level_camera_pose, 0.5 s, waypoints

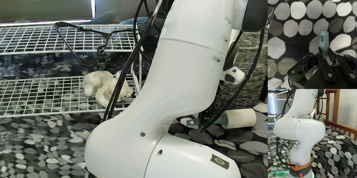R 232 699 1045, -14 99 -3, -19 0 98, 23. Camera 1081, 0 49 87, 100 0 0
R558675511486599497481500598023

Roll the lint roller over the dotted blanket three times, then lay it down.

R557674510486599497481500598000
